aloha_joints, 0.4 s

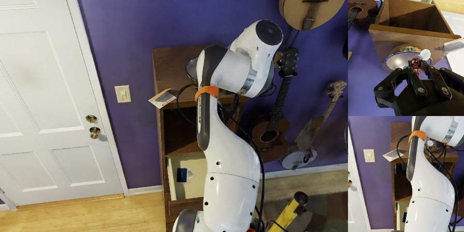R joints -23 -11 4 -78 19 102 -27, 562 -96 731, 61 13 -78, -20 98 1, 31. Camera -172 119 1278, 70 -5 -71, -7 -100 0
[-0.395, -0.195, 0.074, -1.369, 0.337, 1.773, -0.468, 0.36]

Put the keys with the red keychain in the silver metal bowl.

[-0.386, 0.020, 0.105, -1.119, 0.289, 1.740, -0.363, 0.00]
